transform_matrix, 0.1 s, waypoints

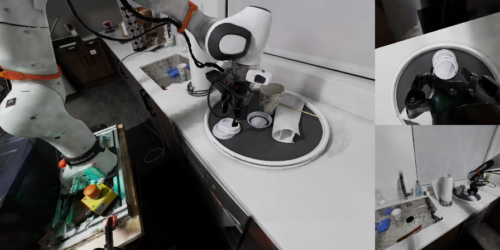R 539 -146 66, -25 -2 -97, 16 99 -6, 88. Camera 266 -511 477, 20 71 -68, 90 -41 -15
matrix: -0.955 0.157 -0.253 0.539 0.166 0.986 -0.016 -0.146 0.247 -0.058 -0.967 0.066; gripper: 0.088

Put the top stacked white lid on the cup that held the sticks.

matrix: -0.962 0.159 -0.224 0.541 0.166 0.986 -0.012 -0.149 0.219 -0.048 -0.975 0.049
